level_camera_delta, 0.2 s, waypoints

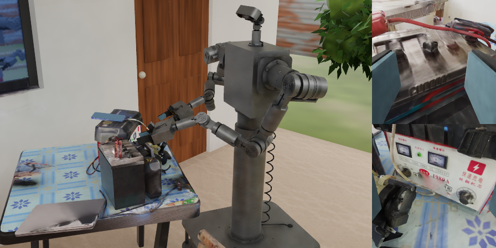R -120 762 2153, -86 37 -37, -39 0 92, 82. L -194 690 1711, -93 36 7, 7 -1 100, 48. Camera 956, 0 34 94, 100 0 0

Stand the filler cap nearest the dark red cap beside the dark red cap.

R500499499500500500501 L447498502498493502501
